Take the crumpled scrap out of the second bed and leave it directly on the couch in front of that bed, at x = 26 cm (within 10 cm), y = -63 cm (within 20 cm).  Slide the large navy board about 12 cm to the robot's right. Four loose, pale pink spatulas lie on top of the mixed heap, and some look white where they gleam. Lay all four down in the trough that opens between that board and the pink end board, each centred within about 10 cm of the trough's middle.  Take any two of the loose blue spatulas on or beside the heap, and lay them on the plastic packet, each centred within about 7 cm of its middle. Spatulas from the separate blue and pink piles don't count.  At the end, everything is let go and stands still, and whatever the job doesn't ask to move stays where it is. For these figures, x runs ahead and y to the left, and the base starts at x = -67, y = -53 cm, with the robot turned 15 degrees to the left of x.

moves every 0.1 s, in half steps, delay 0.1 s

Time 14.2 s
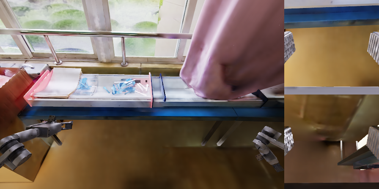C543 R695696328570570508488500599082e666599267 L397661363502569572600501496082e366619237 E500543

B516508501
B516508501
B516508502
B516508502
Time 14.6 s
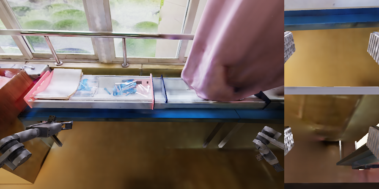C544 R691700330570570509487500599082e663603268 L394665362502569572600501497082e363623236 E500543

B516508502
B516508502
B516509502
B516509501
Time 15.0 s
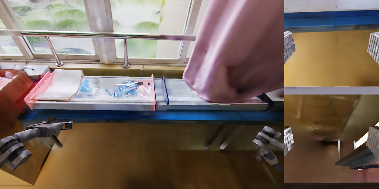C544 R692699327571570508488500599082e663602265 L395664363503569572600501495082e362622238 E500543

B516508501
B516508502
B516508502
B516508502
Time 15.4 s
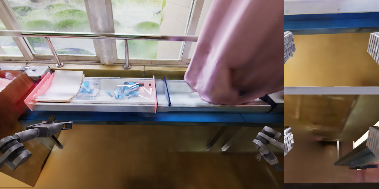C543 R692697331570570509487500599082e664601270 L395663365502569572600501496082e364620239 E500543

B516508502
B516508501
B516508501
B516508502
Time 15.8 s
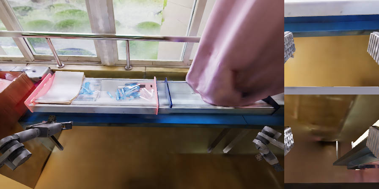C544 R689699328571570508488500599082e660602266 L392664363503569572600501496082e360622238 E500543

B516508502
B516508502
B516508501
B516508501
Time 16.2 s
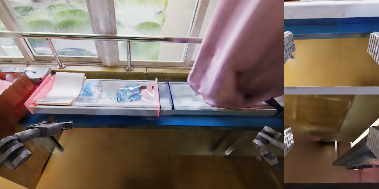C544 R692704328570570509487500599082e664607266 L394669360502569572600501497082e363626234 E500543

B516508502
B516508502
B516508502
B516508502
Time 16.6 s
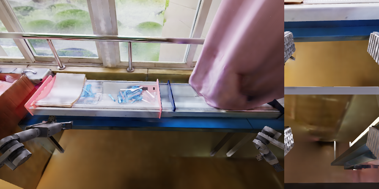C544 R694695327570570509487500599082e665598265 L396660361502569572600501496082e365617235 E500543

B516509501
B516509501
B516508502
B516508502
